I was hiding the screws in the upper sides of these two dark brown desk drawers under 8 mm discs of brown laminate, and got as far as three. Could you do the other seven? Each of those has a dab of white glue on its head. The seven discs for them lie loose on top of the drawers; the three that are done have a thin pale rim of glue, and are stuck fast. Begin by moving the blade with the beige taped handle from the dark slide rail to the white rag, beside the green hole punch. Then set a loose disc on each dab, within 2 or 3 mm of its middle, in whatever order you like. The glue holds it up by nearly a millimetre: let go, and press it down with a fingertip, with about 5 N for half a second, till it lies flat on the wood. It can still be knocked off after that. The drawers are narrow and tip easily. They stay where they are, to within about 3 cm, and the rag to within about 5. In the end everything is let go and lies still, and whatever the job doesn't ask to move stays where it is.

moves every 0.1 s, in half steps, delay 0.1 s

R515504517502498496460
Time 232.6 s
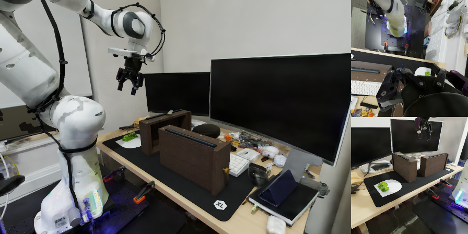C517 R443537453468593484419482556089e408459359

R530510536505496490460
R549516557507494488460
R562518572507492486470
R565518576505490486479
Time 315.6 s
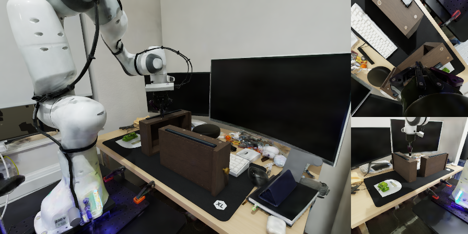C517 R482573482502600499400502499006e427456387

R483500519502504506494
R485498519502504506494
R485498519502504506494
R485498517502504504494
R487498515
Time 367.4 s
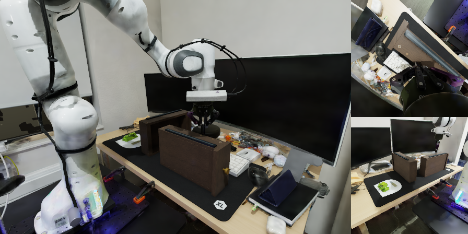C517 R529574421500600500401500511006e430456376

R485494511500488502494
R488494507500490502494
R490494505500488502494
R492494503502486500494
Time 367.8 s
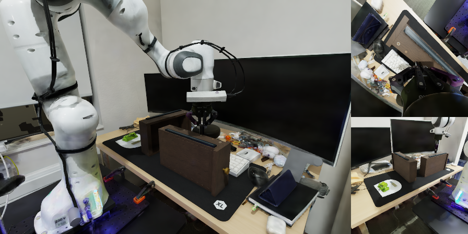C517 R528575423500600499400500506006e431456377

R494490504502490500494
R494488504502494500494
R496486504
R496484504
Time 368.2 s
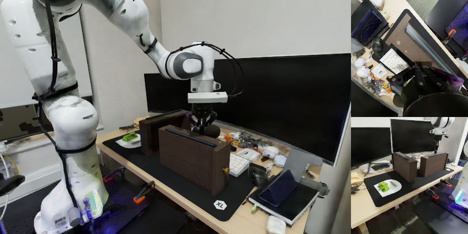C517 R528576423499600499400499502006e431456377

R496484504
R496484504
R496484502
R496484502
R496486502
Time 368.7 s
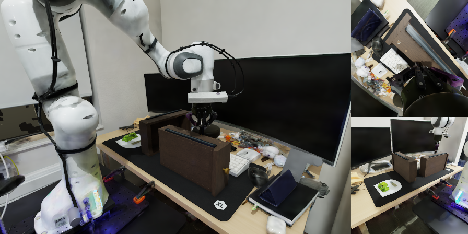C517 R528576423499600499400499501006e431456377

R494490500
R492496500
R492500498
R492502498
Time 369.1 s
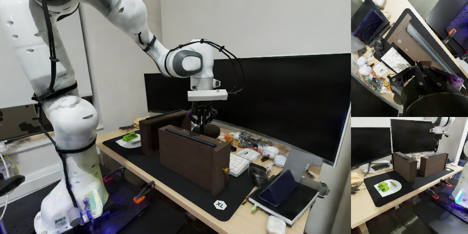C517 R528574424500600500400500501006e430456376

R494504498
R496504498
hold
hold
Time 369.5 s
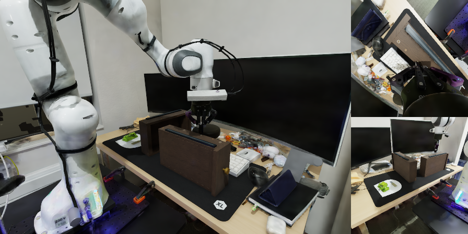C517 R527574423499600500400499501006e430456376

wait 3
R502506498
R502512498
R502514498
R504512500
R508510500
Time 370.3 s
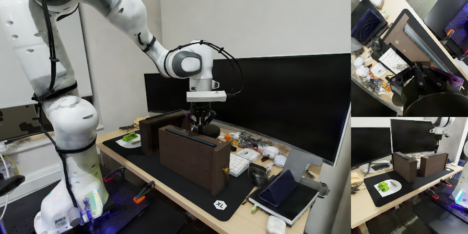C517 R526575423498600500400498501006e430456376

R510508501
R510508501
R510506501
R510506501
R512506501
R510506501
R508506500
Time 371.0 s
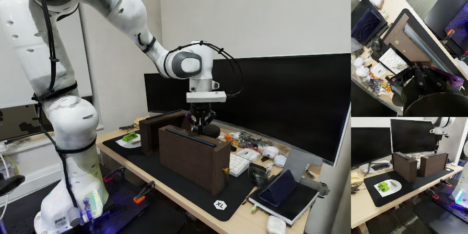C517 R526575423499600500400499501006e430456376

R504504500
R502502502
hold
hold
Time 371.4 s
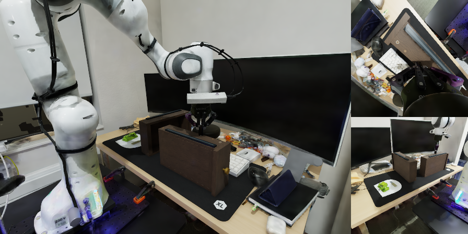C517 R527576423499600500400499501006e431456377

hold
R500494500500500500514
R500488500500500500509
R500488500500500500508
R500488500
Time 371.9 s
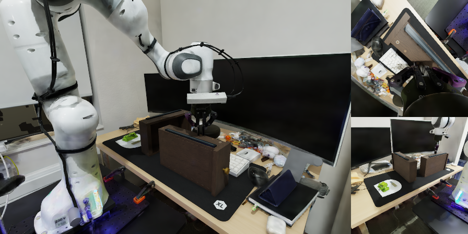C517 R527576423499600500400499501016e431456377

R500490500
R500490500
R500490500
R498492500
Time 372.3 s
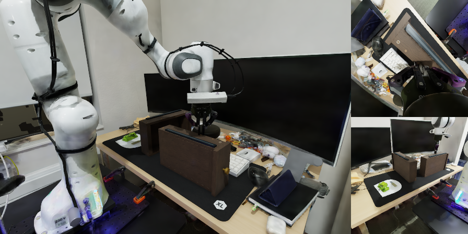C517 R528576423500600500400500501015e431456377

R496494500
R494498498
R494498498
R494500498
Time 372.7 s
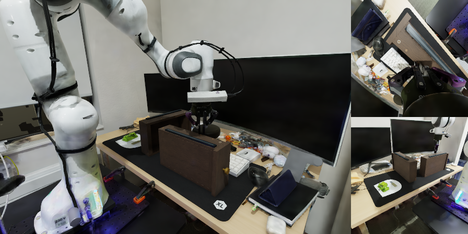C517 R528575423500600500400500501015e430456376

hold
hold
hold
hold
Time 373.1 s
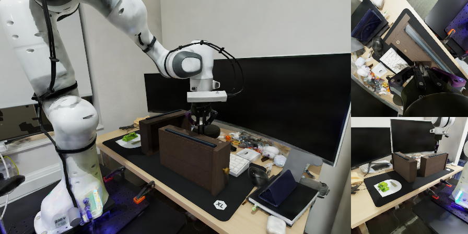C517 R527575423499600500400499501015e430456376

hold
R500500500500500498485
R500500500500500498485
R500500500500500498489
hold
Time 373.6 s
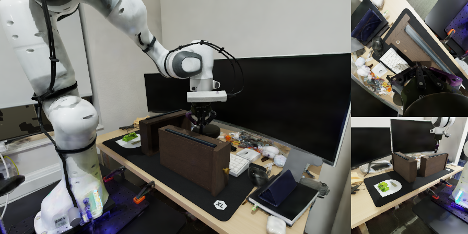C517 R527575423499600500400499501000e430456376

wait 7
R500516500498500500500
R500530500
R502530500
R504524500
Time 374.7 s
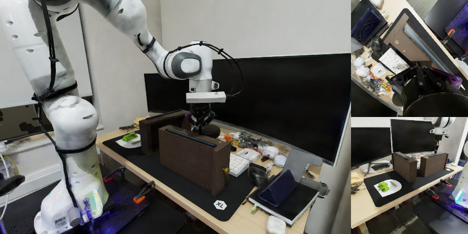C517 R526576423499600500400499501000e430456376

R506520500
R506520500
R506522500
R506522500498500502500
R506504500
R506488500
R506474500
R506462500
R504458500498500500520
R502458498500500500520
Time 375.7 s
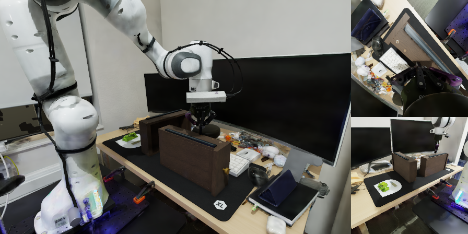C517 R527575423500600500400500501002e429456376

R498468496500502502516
R496476496498502504506
R496482494
R498486494
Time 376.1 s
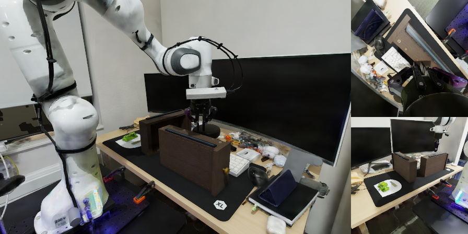C517 R527572424501600501400501501019e428456374

R498488496
R498486496
R500488496
R502490498
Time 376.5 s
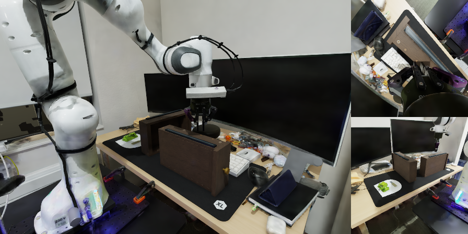C517 R527571423500600500400500501019e428456374

R500496500
R500500500
hold
hold
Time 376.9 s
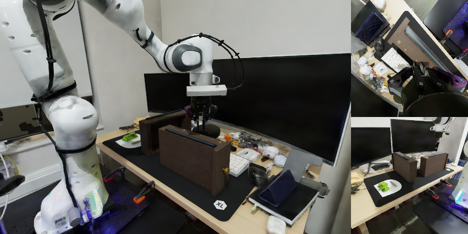C517 R527570423499600500400499501019e428456374

R515502487
R528504472
R543504459
R549506453
R549508457
R542510467
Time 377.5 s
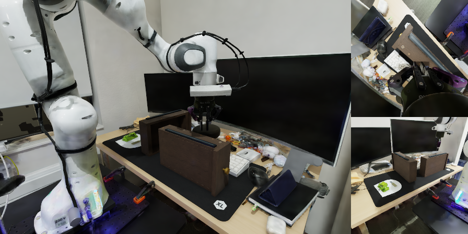C517 R531569418500600500400500503019e429456375

R536514476
R529518482
R525518486
R525518488
